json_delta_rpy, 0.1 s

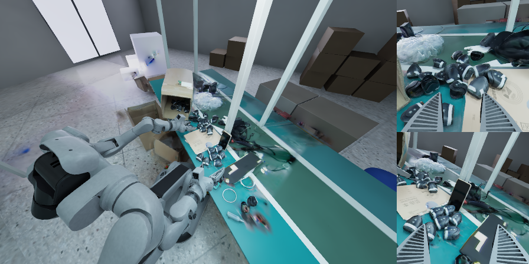R 356 -255 186, 92 1 -40, 14 -94 31, 119. L 658 73 110, 81 -26 -53, -36 -93 -9, 71. Camera -2 -358 871, 59 33 -73, 50 -87 1

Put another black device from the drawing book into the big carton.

{"left": {"position": {"x": -0.4, "y": -4.3, "z": -0.2}, "rotation": {"roll": 0.0, "pitch": 0.1, "yaw": -0.7}, "grip": 0.61}}
